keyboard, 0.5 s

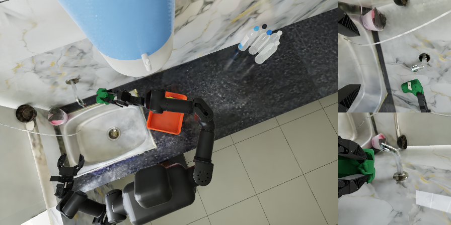R -354 1012 277, -93 29 22, 21 -8 98, 32. L -577 1121 -54, 3 26 97, 100 0 -3, 94. Camera 1290, 1 99 17, 100 -1 0

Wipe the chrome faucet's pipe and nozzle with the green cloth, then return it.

R> a54 r14 w15 e1 j13 x32
